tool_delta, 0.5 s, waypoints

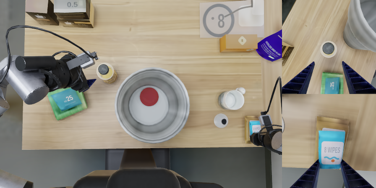R 570 1068 -139, 4 100 8, 99 -5 13, 46. L -168 817 127, 46 86 22, 43 0 -90, 67. Camera 1111, 2 100 5, 100 -2 0

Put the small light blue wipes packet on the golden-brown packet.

R500500502499500499493 L500500499500499500499
